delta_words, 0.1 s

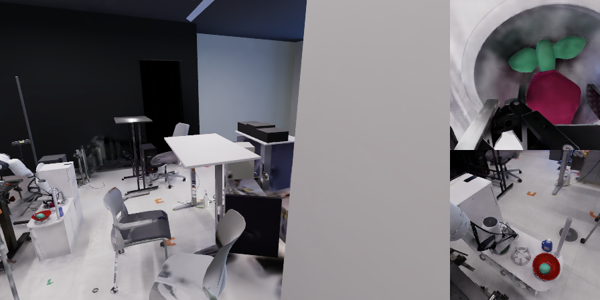R -1978 1289 2317, -3 98 20, -96 2 -26, 69. Camera 1276, 0 26 96, 100 0 0

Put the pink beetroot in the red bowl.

R right 1 down 12 away 7 tipaway 1 tipright 1 open 1
